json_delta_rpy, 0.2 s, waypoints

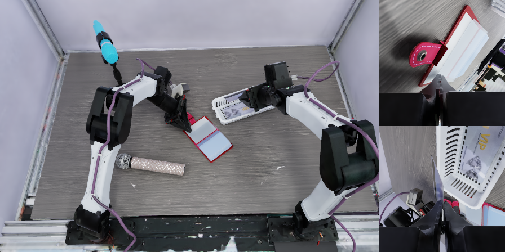R 413 -156 120, 59 24 -77, -71 -29 -64, 1. L 356 34 18, -21 -71 -67, -6 -68 73, 0. Camera -166 14 960, 49 2 -87, -1 -100 -2

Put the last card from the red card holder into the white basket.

{"right": {"position": {"x": 1.9, "y": -8.0, "z": -14.0}, "rotation": {"roll": -0.9, "pitch": 3.5, "yaw": -0.6}, "grip": 0.00}, "left": {"position": {"x": 3.9, "y": -6.0, "z": 36.0}, "rotation": {"roll": -3.4, "pitch": -1.6, "yaw": -0.1}}}
